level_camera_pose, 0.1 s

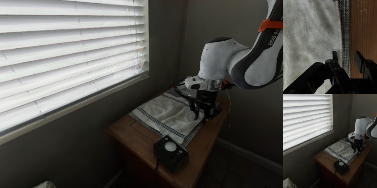R 257 396 449, 2 100 0, 65 -1 -76, 35. Camera 434, -2 49 87, 100 4 0
R564599362502600500565499424035

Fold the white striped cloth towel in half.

R563601364500600499570499428035
